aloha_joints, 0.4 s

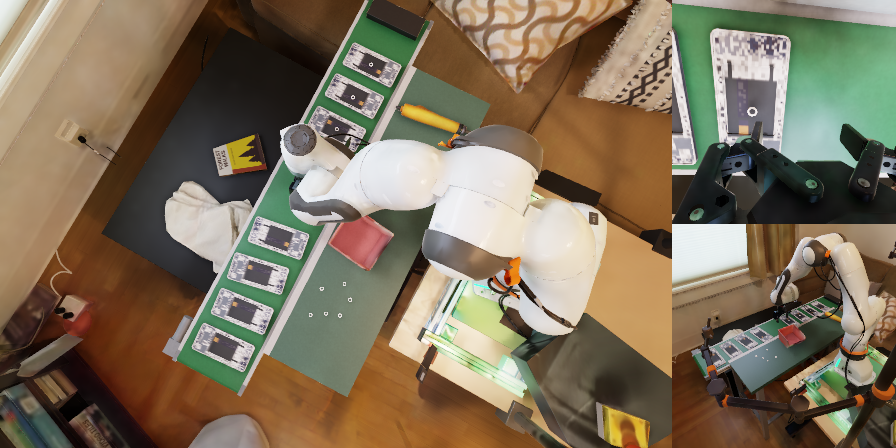R joints 11 35 -5 -121 10 157 -9, 575 46 284, 2 1 -100, -10 100 1, 89. Camera 374 217 1407, 5 -8 -100, -85 -52 0
[0.192, 0.612, -0.096, -2.111, 0.176, 2.746, -0.157, 1.00]

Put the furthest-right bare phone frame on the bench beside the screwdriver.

[0.328, 0.569, -0.105, -2.120, 0.139, 2.697, -0.039, 1.00]
